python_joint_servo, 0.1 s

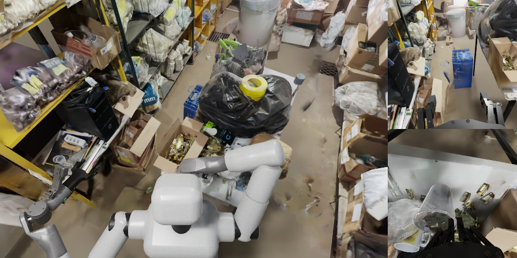R joints 140 16 -121 -127 26 15 65, 275 -76 120, 25 -18 -95, 23 97 -12, 5. L joints 67 30 -95 -124 -69 34 -58, 255 435 282, 89 -37 -25, -38 -92 -1, 72. Camera -138 -31 1199, 55 0 -84, 2 -100 2
right.servo_j([2.439, 0.279, -2.113, -2.212, 0.457, 0.267, 1.129])
right.gripper.move(0.005)
left.servo_j([1.173, 0.527, -1.664, -2.170, -1.198, 0.587, -1.009])
left.gripper.move(0.072)

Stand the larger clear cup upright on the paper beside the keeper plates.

right.servo_j([2.428, 0.266, -2.113, -2.209, 0.455, 0.280, 1.121])
right.gripper.move(0.002)
